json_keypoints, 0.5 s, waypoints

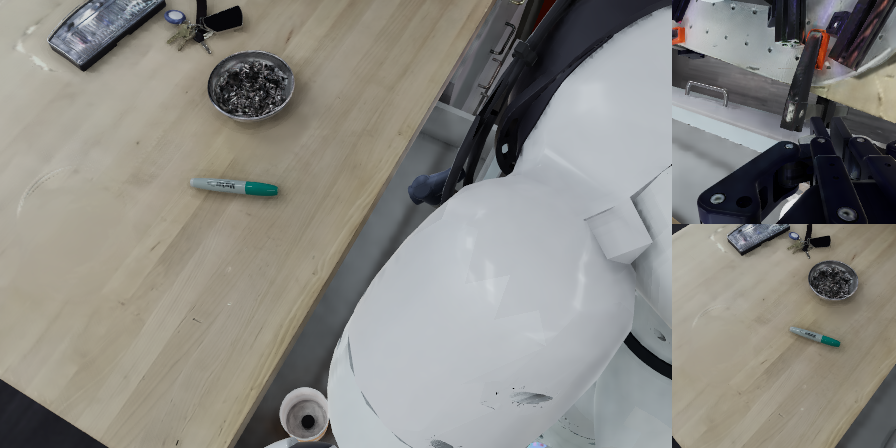R 155 207 -1, -15 -58 -80, -29 80 -53, 10. Camera 153 297 819, 27 -37 -89, -81 -59 0
{"arm": {"points": [172.8, 276.9, 94.3, 159.0, 194.8, 6.6, 150.3, 218.7, -9.2]}}

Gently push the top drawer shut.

{"arm": {"points": [198.6, 287.2, 49.3, 182.0, 203.1, -36.0, 173.6, 226.9, -52.5]}}
